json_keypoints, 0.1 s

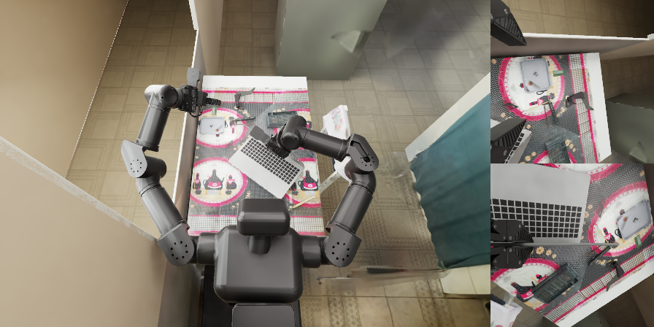R 535 -87 211, 54 1 -84, 71 -55 44, 5. L 673 232 346, 56 -10 -83, -17 -99 0, 108. Camera -130 46 1295, 45 0 -89, 1 -100 1
{"right": {"points": [470.8, -88.7, 312.4, 526.3, -79.9, 205.6, 544.2, -93.8, 216.8]}, "left": {"points": [605.8, 243.4, 445.1, 661.7, 168.8, 346.2, 683.4, 294.7, 346.1]}}

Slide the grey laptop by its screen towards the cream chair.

{"right": {"points": [485.7, -110.6, 315.8, 545.1, -108.4, 211.1, 558.4, -120.2, 220.2]}, "left": {"points": [605.7, 243.6, 444.9, 661.7, 169.0, 346.0, 683.5, 294.9, 345.9]}}
